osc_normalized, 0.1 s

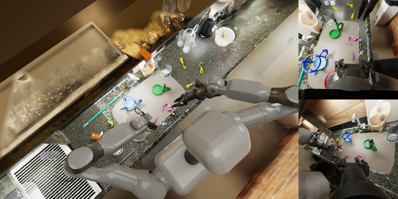R 265 -182 179, 28 61 -74, 40 -78 -48, 48. L 283 -5 79, 5 -38 -92, -99 -14 1, 89. Camera 132 133 1272, 23 -18 -96, -62 -79 0

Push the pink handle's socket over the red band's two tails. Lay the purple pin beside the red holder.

[-0.008, -0.006, -0.012, -0.016, -0.012, 0.032, -0.06, -0.006, -0.007, -0.040, 0.015, -0.001, 0.032, -1.00]
